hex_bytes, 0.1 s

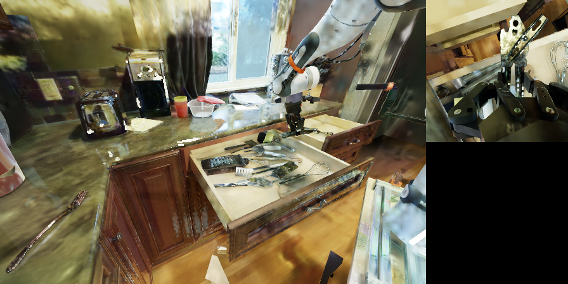R 427 372 767, 23 97 -11, 9 -13 -99, 43. Camera 336, -1 48 88, 100 3 0

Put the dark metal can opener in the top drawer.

8867C781780180C7F4F82
